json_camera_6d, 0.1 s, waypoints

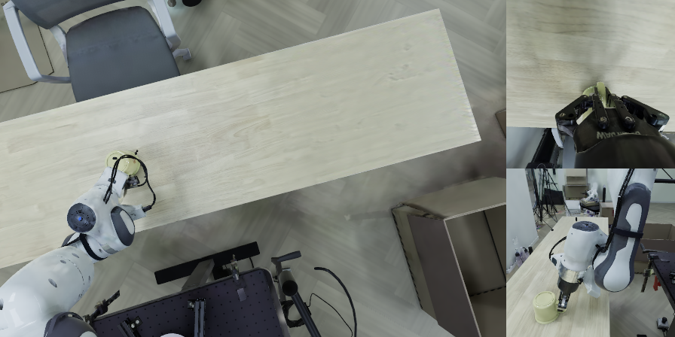R -438 38 1049, -9 -23 97, -95 32 -1, 17. Camera 1097, 0 -4 -100
{"arm": {"position": [-0.438, 0.038, 1.049], "rotation": [0.309, 0.919, 0.247, -0.947, 0.322, -0.013], "gripper": 0.017}}

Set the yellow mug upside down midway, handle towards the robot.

{"arm": {"position": [-0.439, 0.036, 1.050], "rotation": [0.307, 0.918, 0.250, -0.947, 0.321, -0.016], "gripper": 0.000}}
